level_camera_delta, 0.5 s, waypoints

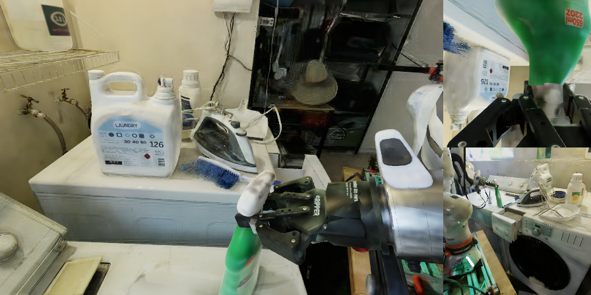R 50 238 240, -80 43 42, -45 4 -89, 34. Camera 485, 2 47 88, 100 -4 0

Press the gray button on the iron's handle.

R501518496499500498530
